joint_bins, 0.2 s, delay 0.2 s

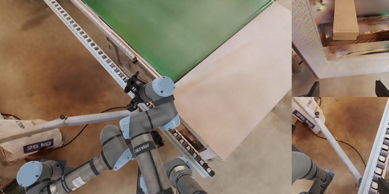R joints -66 -64 -118 -66 110 -40, 379 -183 766, 18 46 -87, 92 -38 -1, 87. L joints -145 -177 -82 31 93 -3, 330 -382 102, 42 -52 -74, -78 -63 0, 87. Camera 21 -275 1606, 41 2 -91, 6 -100 0

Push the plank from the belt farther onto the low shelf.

128 128 128 128 128 128 255 128 128 128 128 128 128 254
